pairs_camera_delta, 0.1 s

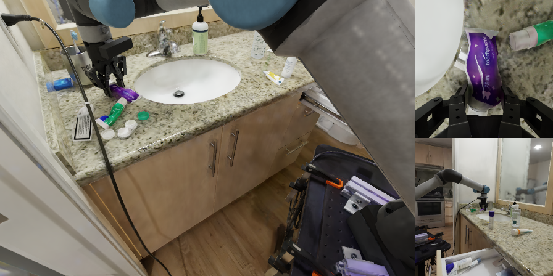R -300 -161 652, -3 70 71, -45 63 -64, 42. Camera 377, 3 -70 -71

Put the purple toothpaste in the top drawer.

position x=+4 y=-21 z=-23 grip=-40
